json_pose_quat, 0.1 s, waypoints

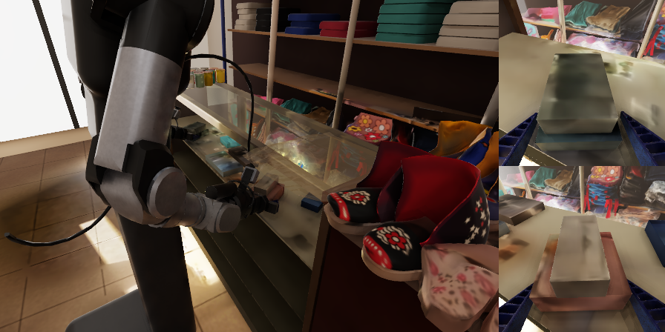R 295 -89 23, 84 43 -34, 45 -89 0, 102. L 322 552 23, 88 35 -34, 37 -93 0, 102. Camera -163 -675 553, 50 72 -49, 82 -57 0
{"right": {"position": [0.295, -0.089, 0.023], "rotation": [0.135, -0.796, -0.189, -0.559], "gripper": 0.102}, "left": {"position": [0.322, 0.552, 0.023], "rotation": [0.107, -0.803, -0.154, -0.566], "gripper": 0.102}}

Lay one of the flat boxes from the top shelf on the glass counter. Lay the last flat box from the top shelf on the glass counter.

{"right": {"position": [0.266, -0.105, 0.027], "rotation": [0.133, -0.798, -0.190, -0.556], "gripper": 0.103}, "left": {"position": [0.286, 0.537, 0.028], "rotation": [0.107, -0.803, -0.155, -0.565], "gripper": 0.103}}
